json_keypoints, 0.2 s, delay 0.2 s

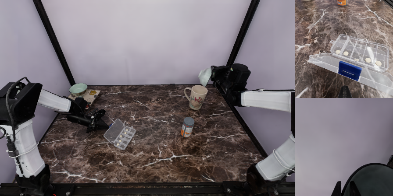R 490 -346 287, 100 9 -1, 1 -15 -99, 13. L 298 217 47, -4 -89 -46, -100 4 2, 0. Camera -176 -1 655, 76 0 -65, 0 -100 -1
{"right": {"points": [370.8, -357.5, 287.8, 490.2, -344.0, 303.3, 490.4, -349.0, 270.3]}, "left": {"points": [302.9, 323.7, 102.2, 287.9, 217.8, 46.9, 307.9, 217.0, 46.5]}}

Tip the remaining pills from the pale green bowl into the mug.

{"right": {"points": [364.6, -366.5, 326.9, 479.4, -333.7, 311.2, 478.0, -343.3, 293.7]}, "left": {"points": [303.0, 323.7, 102.1, 287.9, 217.7, 46.8, 307.9, 217.0, 46.4]}}
